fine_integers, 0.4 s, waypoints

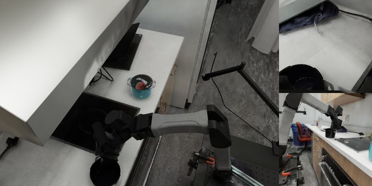R 415 315 70, 39 76 -52, 89 -46 -1, 48. Camera 68 515 883, 40 -52 -75, -79 -61 0
41534,31526,6959,-20174,-12203,-11315,4802

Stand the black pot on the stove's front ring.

42132,31261,6949,-20603,-11851,-11436,4844
